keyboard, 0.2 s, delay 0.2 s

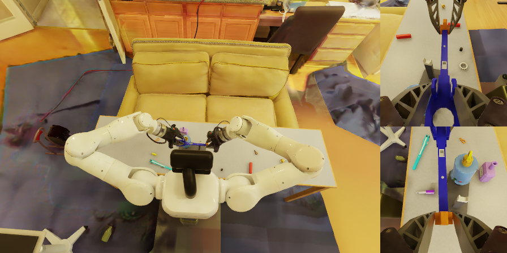R 108 1080 475, -51 86 5, 9 0 100, 21. L -44 1063 488, 70 71 -6, -8 0 -100, 26. Camera 1500, 0 87 49, 100 0 0

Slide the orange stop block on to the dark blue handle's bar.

R> a5 x21 L> x26
